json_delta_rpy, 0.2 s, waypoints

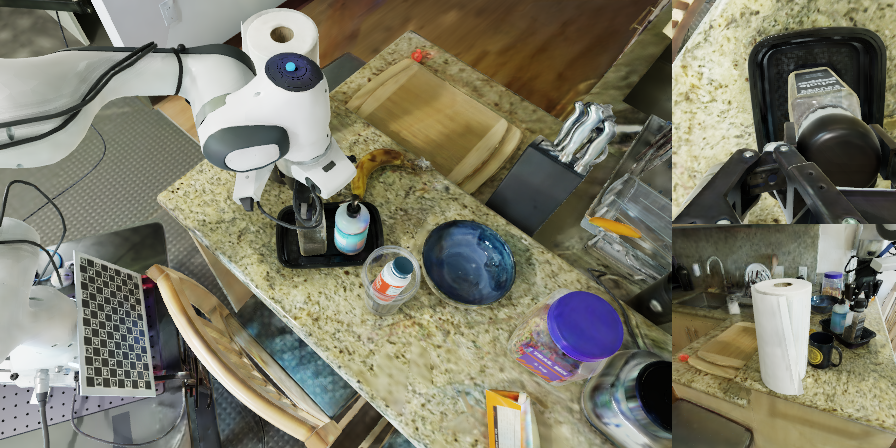R 541 27 148, 1 -1 -100, 29 96 0, 53. Camera 460 -380 887, 15 44 -89, 96 -27 2

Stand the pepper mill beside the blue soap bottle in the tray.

{"arm": {"position": {"x": -1.6, "y": -0.2, "z": -2.7}, "rotation": {"roll": 0.0, "pitch": 0.8, "yaw": 0.0}, "grip": 0.83}}
